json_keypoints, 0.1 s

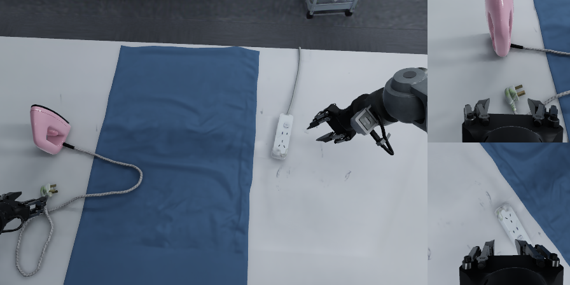R 576 -184 114, 14 38 -92, 62 69 38, 38. L 380 518 66, 55 -4 -83, -9 -100 -1, 70. Camera 107 45 1066, 41 3 -91, 6 -100 0
{"right": {"points": [559.1, -229.5, 224.2, 558.1, -204.4, 103.3, 594.0, -164.1, 125.4]}, "left": {"points": [313.3, 523.0, 165.7, 375.9, 473.3, 65.6, 383.7, 562.6, 66.3]}}

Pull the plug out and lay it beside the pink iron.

{"right": {"points": [559.0, -229.6, 224.1, 557.5, -205.1, 102.9, 594.5, -163.7, 125.6]}, "left": {"points": [310.3, 520.6, 190.8, 373.6, 470.1, 91.6, 382.0, 559.5, 92.0]}}
